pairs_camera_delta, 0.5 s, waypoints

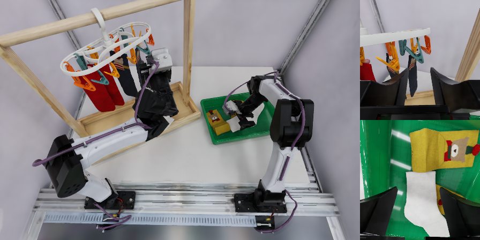R 274 5 939, -48 59 65, -35 -81 47, 86. L -95 -190 628, -29 -92 25, 95 -26 17, 42. Camera 864, -1 -52 -86

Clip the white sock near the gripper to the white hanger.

R: position x=-4 y=+5 z=+21 rotation rx=+0.1 ry=-0.5 rz=+0.1 grip=+1 | L: position x=+0 y=+0 z=+0 rotation rx=+0.0 ry=-0.1 rz=+0.0 grip=+1
